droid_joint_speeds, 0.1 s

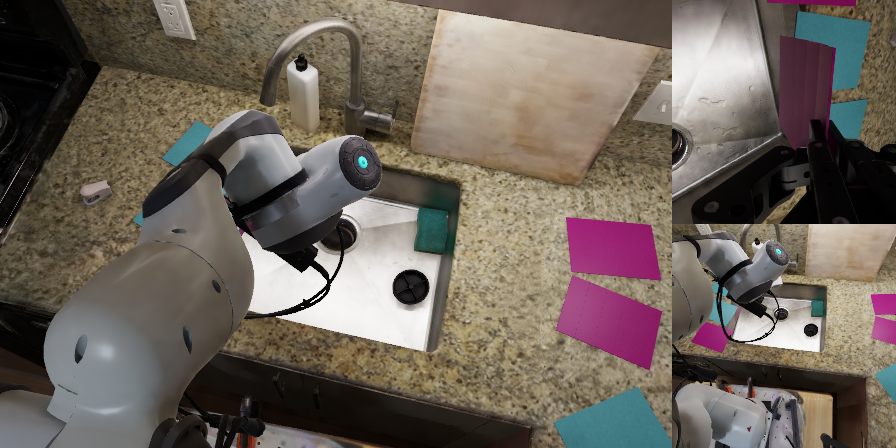R joints -17 -19 5 -149 48 128 -23, 445 25 184, 22 51 -83, 26 79 56, 2. Camera -3 -165 1023, 46 5 -89, 12 -99 0

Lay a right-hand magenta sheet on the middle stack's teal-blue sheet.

[0.16, 0.13, 0.01, -0.05, 0.73, 0.04, -0.33, 1.00]
